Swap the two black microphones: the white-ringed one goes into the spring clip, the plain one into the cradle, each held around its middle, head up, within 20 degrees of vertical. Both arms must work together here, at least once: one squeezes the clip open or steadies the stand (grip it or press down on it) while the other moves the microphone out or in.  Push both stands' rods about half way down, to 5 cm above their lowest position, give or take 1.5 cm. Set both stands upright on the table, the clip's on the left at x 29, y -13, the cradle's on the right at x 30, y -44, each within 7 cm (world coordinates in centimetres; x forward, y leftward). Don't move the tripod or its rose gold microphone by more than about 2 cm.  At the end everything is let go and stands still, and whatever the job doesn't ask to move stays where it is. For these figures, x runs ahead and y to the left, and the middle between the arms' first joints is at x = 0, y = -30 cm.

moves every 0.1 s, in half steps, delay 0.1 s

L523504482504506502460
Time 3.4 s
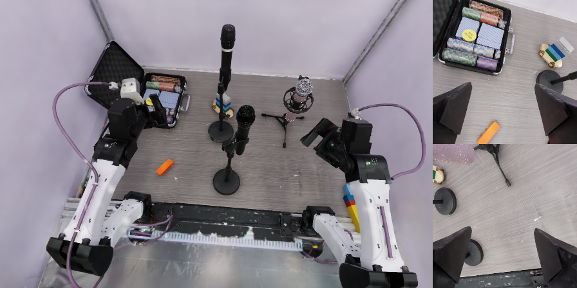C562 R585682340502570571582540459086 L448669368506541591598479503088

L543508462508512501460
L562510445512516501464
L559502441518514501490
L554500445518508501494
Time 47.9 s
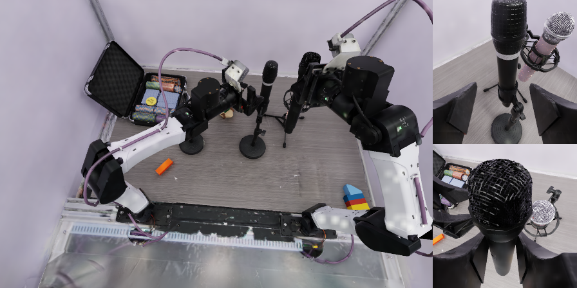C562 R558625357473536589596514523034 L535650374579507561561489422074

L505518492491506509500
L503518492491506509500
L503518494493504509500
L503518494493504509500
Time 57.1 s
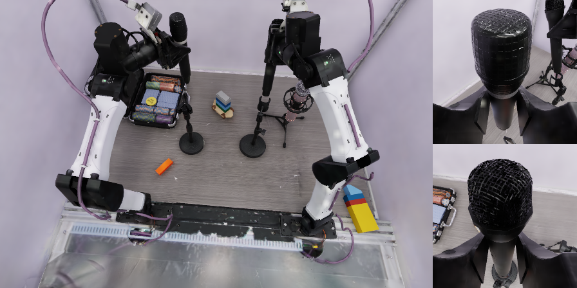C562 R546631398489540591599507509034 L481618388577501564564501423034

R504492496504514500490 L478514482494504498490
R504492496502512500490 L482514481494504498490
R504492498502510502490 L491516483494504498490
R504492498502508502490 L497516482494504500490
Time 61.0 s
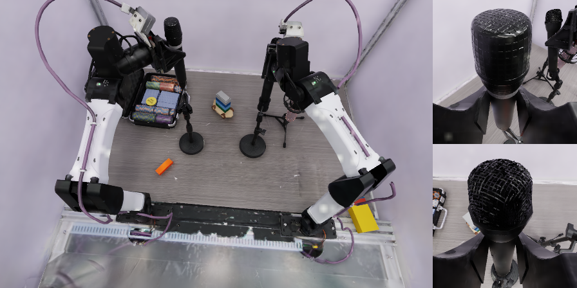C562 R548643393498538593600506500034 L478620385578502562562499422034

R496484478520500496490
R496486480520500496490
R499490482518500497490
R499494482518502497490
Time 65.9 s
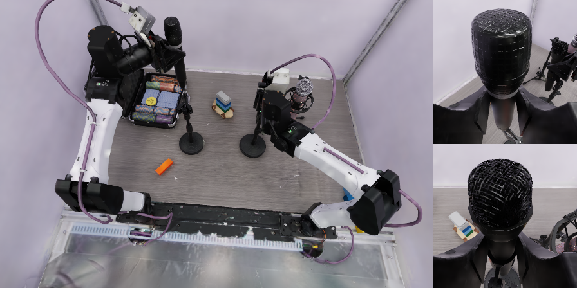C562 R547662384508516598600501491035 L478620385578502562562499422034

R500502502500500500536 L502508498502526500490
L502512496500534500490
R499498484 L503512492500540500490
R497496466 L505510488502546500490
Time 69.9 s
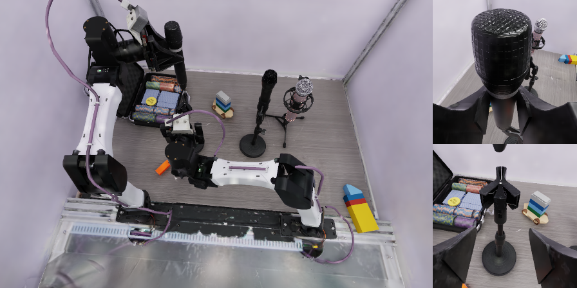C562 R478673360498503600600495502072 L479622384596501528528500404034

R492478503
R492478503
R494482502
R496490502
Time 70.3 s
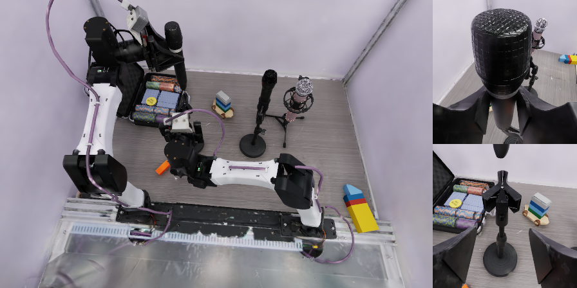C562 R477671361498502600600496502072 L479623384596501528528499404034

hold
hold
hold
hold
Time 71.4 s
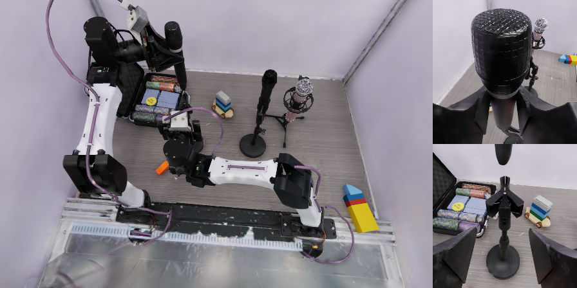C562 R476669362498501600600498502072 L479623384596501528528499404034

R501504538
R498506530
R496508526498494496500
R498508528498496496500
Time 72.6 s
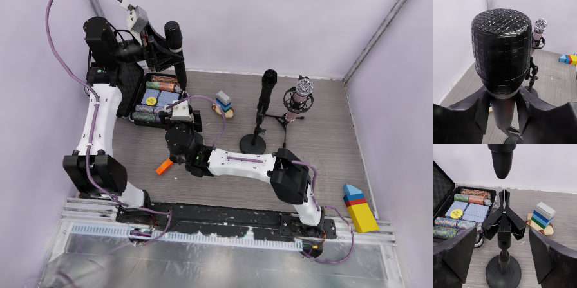C562 R476669370498501600600499502072 L479622384596501528528500404034

R501510512
R501508512
R501506508
R500504504
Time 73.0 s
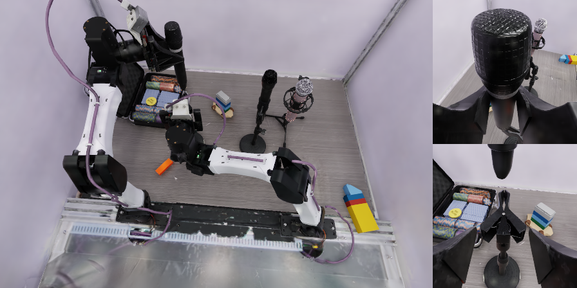C562 R477670371498502600600497503072 L479622384596501528528500404034

R498502498
hold
hold
hold
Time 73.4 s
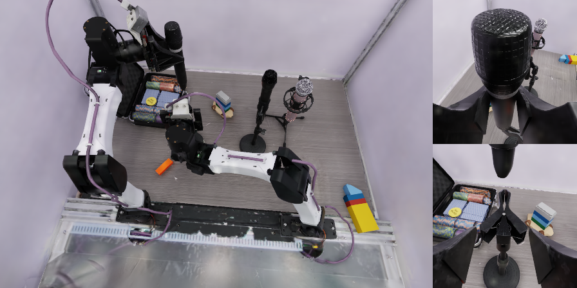C562 R477670372497502600600497503072 L479622384596501528528500404034

R502498498500500500460
R502498498500500500460
R502500494500500500460
R503502490500500498461
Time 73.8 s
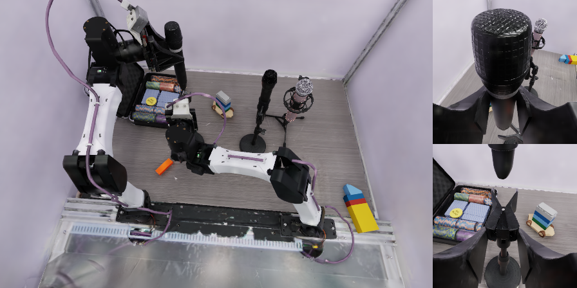C562 R476670372497502600600498503037 L479622384596501528528500404034

R505502488500502498467
R507502485500502498475
R507502487500502498475
R507502487500502498475
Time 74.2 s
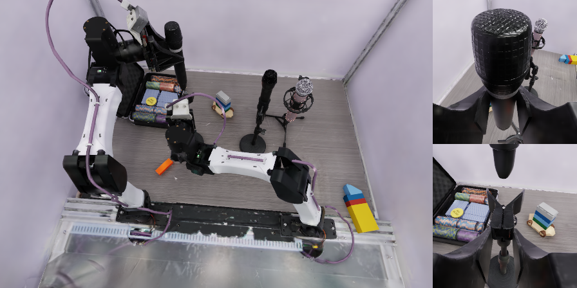C562 R476670371497502600600498504026 L479622384596501528528500404034

R507502487
R507502487
R507502487
R507502489
R507502491
R508500495
R506500500
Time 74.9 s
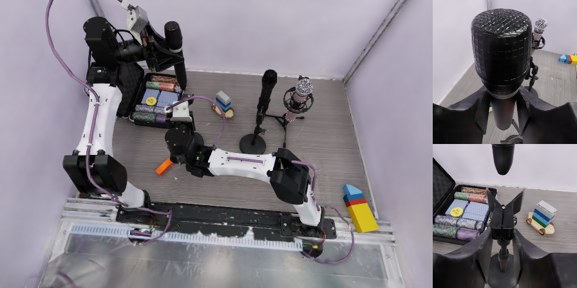C562 R476670370498502600600499503026 L479622384596501528528500404034

R504500502
R504500502
R504498502
R504498502
R504498502
R504500502
R504498502
R504498502
hold
L502510504
L502522506
L502550506
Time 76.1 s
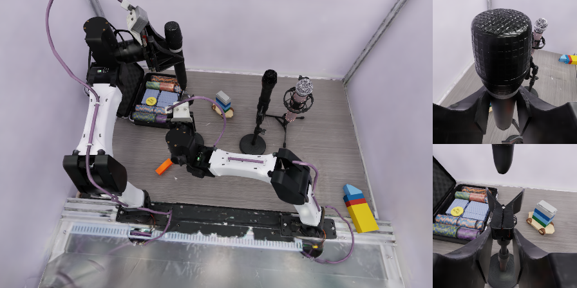C562 R476670369497502600600499503026 L479623384596501528528500404034

L504570504
L504580500
L504578498506500502490
L504546498510500501490
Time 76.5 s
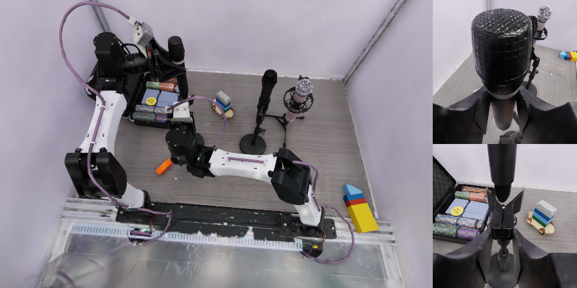C562 R477670369497502600600499503026 L479636384596502528528494404034

L506542498512500501490
L506540498514500501490
L506542496512500501490
L506540496510500501490
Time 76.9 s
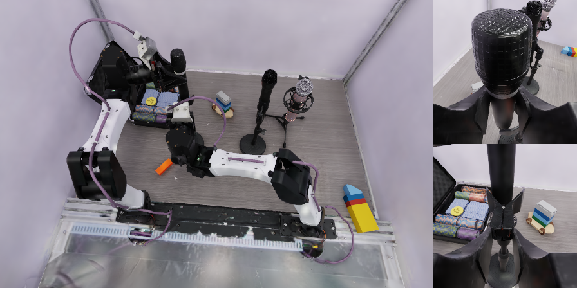C562 R477670369497502600600499503026 L479646384596502529529494404034

L504530496512500501490
L506526496512502501490
L506520496510502501490
L506510496510502501490
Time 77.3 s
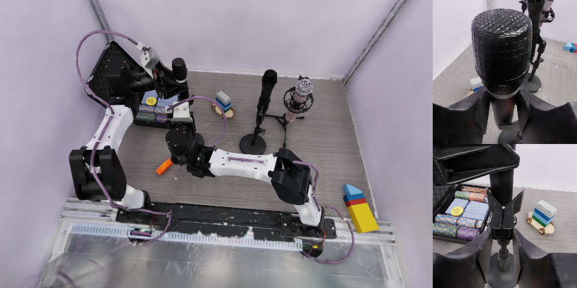C562 R477670369497502600600498503026 L479653383596502529529495404034

L506510496508502501490
L505512494508502501490
L505514492506502502490
L505514492506502502490
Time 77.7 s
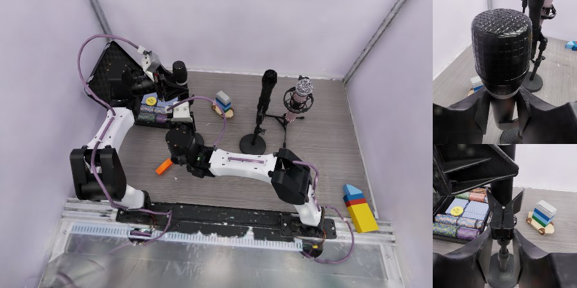C562 R477670369497502600600498503026 L479655383596502529529497404034

L505512492506502502490
L505506492506502500490
L505502494506502500490
L506496496506502500490
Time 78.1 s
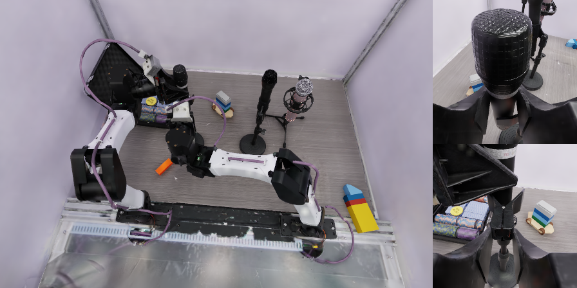C562 R477670369497502600600498503026 L479658382596502529529497404034

L506494496
L506494496
L504496496
L504498496
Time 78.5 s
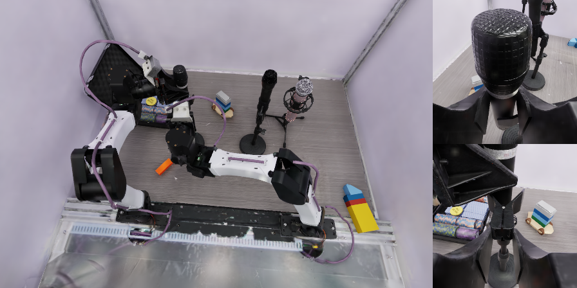C562 R477670369497502600600498503026 L479658383596501529529500404034

L502498496
hold
hold
hold
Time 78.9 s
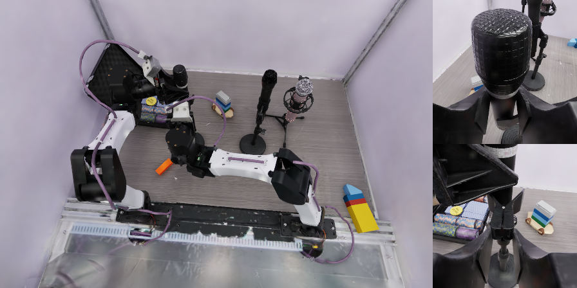C562 R477670369497502600600498503026 L479657382596501529529500404034

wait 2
R500500500500500500527
R500500500500500500527
R498500500500500500525
R494496500501498512500
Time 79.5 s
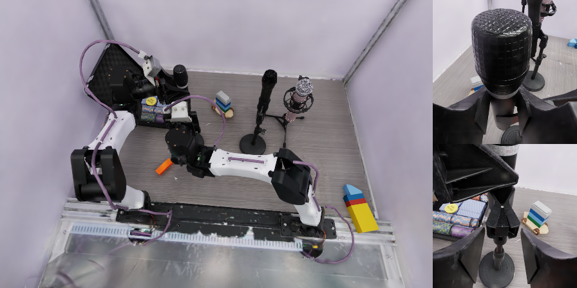C562 R478671369498503600600491503051 L479657382596501529529500404034

R492494501501498516500
R492494501501498516500
R492494501501498516500
R492494501501498514500
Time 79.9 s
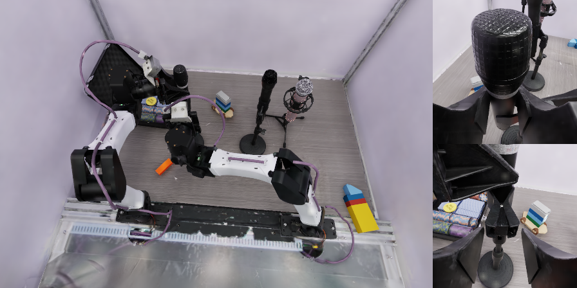C562 R478671369498503600600492503052 L479657382596501529529500404034

R494494500501498510500
R494494500500498506500
R496494500
R496494500
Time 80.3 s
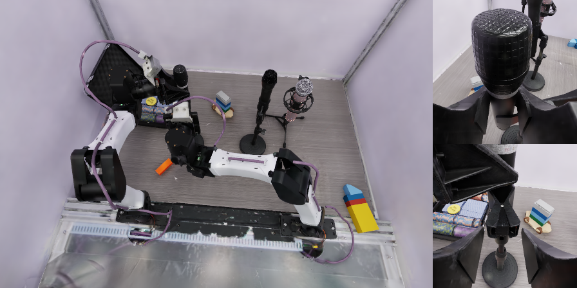C562 R477671369498503600600496503052 L479657382596501529529500404034

R498494500
R498494500
R498494500
R498494500
R498494502
R498494500
R500494500
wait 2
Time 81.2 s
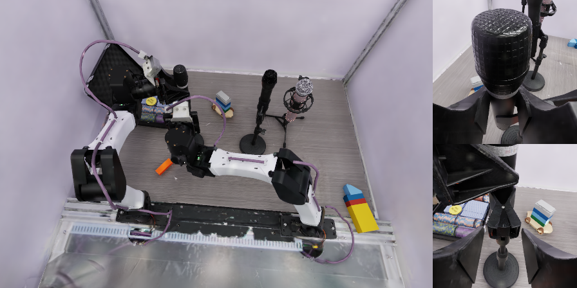C562 R477671369497503600600497503052 L479657382596501529529500404034

hold
R501498488 L500502500500500500519
R500500476 L500502500500500500519
R502500456 L500502500500500500518
R501504438
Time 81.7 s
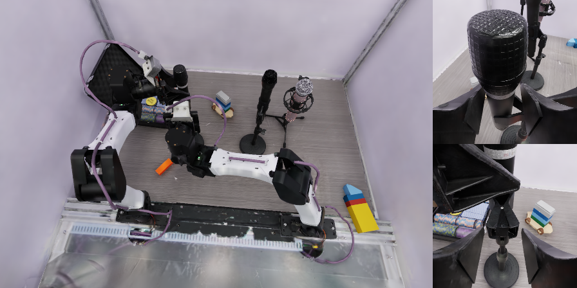C562 R477669369497502600600498503052 L480657382596501528528500404050

R504512423 L484502501500492500500
R510524421500504494500 L470502498500484500500
R514534447497506492500 L451502486500476500500
R516538473497508490500 L438498481500470500500
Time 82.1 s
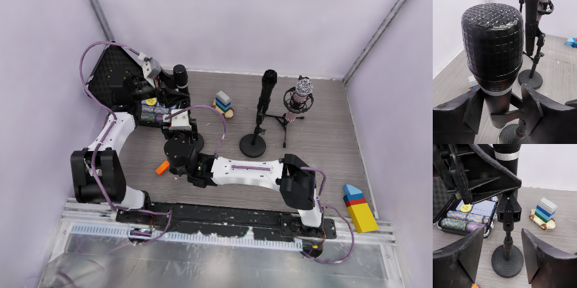C562 R475666358494501600600501506052 L478658380596501529529499404050

R515536491497508490500 L440496483502470500500
R516536497497508490500 L451498484500476500500
R514536497497506490500 L459504491498478500500
R512536495497506490500 L463510495496478500500
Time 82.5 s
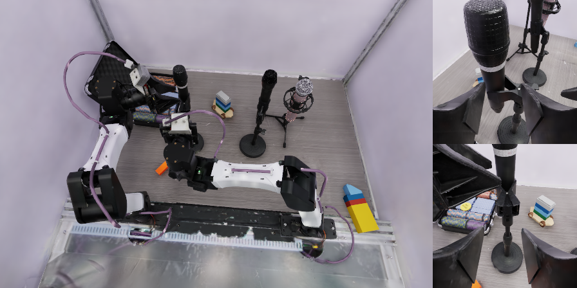C562 R476666357495501600600501505052 L471657376592501540540501408050

R510532495497504490500 L470510496498480500500
R506522498500502494500 L472508500498482500500
R502514498 L472506502500484500500
R498508498 L472506504500484500500
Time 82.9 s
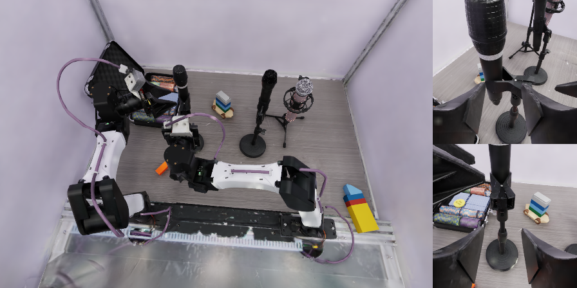C562 R478669356498502600600498503052 L468657373589501545545500411050

R496502498 L474506502500484500500
R496500498 L476504504500484500500
R496502498 L481502508500486500500
R496502498 L485504511498488500500
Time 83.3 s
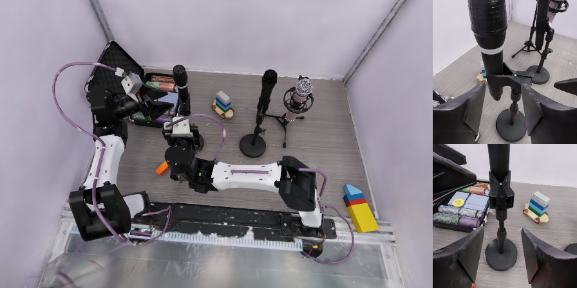C562 R478670356498502600600498502052 L465657371588501548548500412050

R496502498 L487506513498490500500
R498504500 L487508513498492500500
R498504500 L487504513500492500500
L489504513500492500500
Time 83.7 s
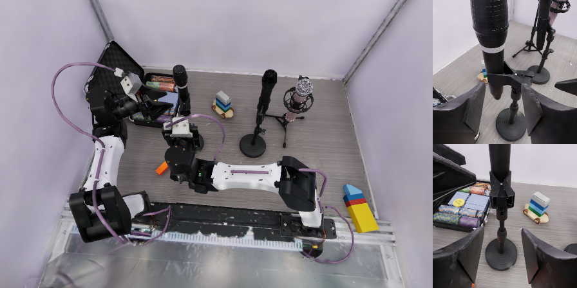C562 R478669356497502600600498503052 L465657372587501550550499413050

L493504509
L497504506
L498504504
hold
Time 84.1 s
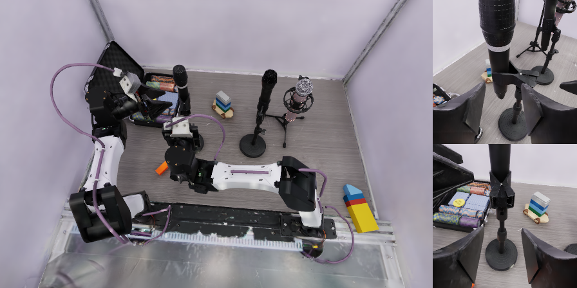C562 R478669356497502600600498503052 L464657373585501552552500415050

hold
hold
hold
hold
hold
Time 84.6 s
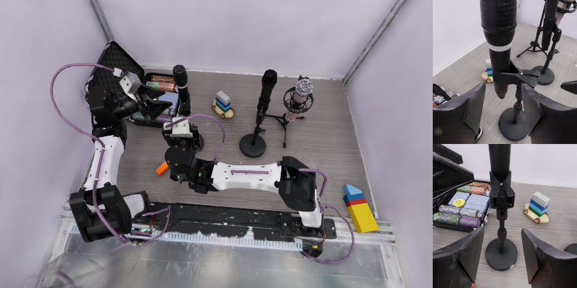C562 R478669356497502600600498503052 L464658373585501553553499415050

hold
hold
hold
hold
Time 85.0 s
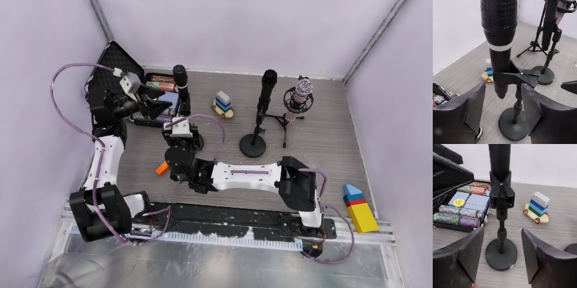C562 R478669356497502600600498503052 L464658373585501553553499415050

hold
hold
hold
hold
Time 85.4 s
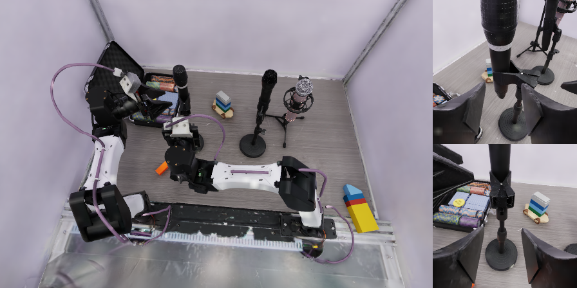C562 R478670356497502600600498503052 L464658373585501553553499415050

hold
hold
hold
hold
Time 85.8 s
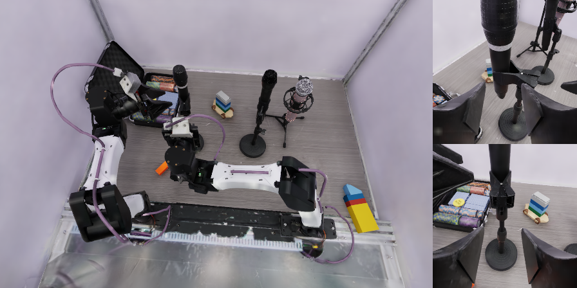C562 R478670356497502600600497503052 L464658373585501553553499415050

done
